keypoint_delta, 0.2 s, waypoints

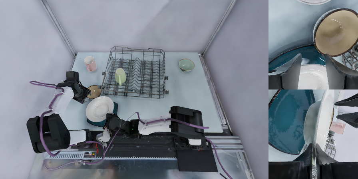R -176 748 259, -79 48 38, -39 -87 30, 3. L -327 753 389, -17 92 34, 49 -22 85, 41. Camera 855, -2 86 51, 100 2 0

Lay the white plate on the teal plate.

R501521500498497501501505498 L497519508504497507499501499
